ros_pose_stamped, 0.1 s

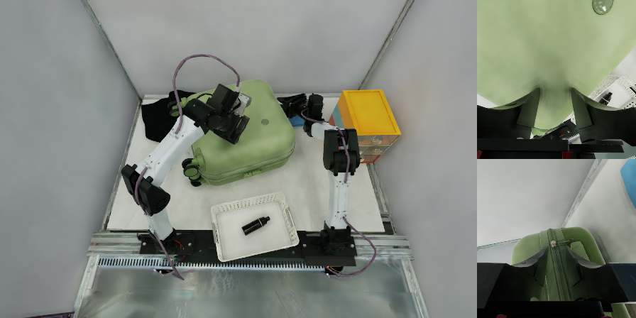R 621 -157 120, 82 53 -20, -19 -9 -98, 30. L 337 58 256, 47 -30 -83, -57 -82 -2, 58. Camera -161 2 956, 49 3 -87, 1 -100 -3
right_pose: {position: {x: 0.6207, y: -0.1575, z: 0.1201}, orientation: {x: -0.676, y: 0.380, z: -0.296, w: 0.557}}
right_gripper: {position: 0.0303}
left_pose: {position: {x: 0.3371, y: 0.0576, z: 0.2558}, orientation: {x: 0.912, y: -0.290, z: 0.281, w: 0.077}}
left_gripper: {position: 0.0578}

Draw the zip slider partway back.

right_pose: {position: {x: 0.6216, y: -0.1585, z: 0.1205}, orientation: {x: -0.676, y: 0.382, z: -0.298, w: 0.556}}
right_gripper: {position: 0.0314}
left_pose: {position: {x: 0.3295, y: 0.0609, z: 0.2271}, orientation: {x: 0.928, y: -0.286, z: 0.228, w: 0.068}}
left_gripper: {position: 0.0577}
